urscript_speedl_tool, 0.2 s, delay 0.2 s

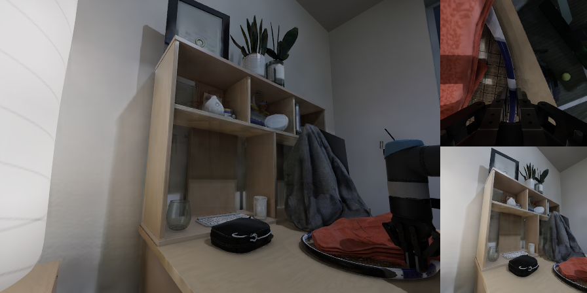R 491 201 478, 0 100 0, 17 0 -99, 11. Camera 239, -1 -15 99, 100 -3 0

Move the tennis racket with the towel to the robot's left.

speedl(in_tool([-0.007, -0.003, -0.051, -0.22, 0.00, -0.03]), a=5)
rq_move(255)
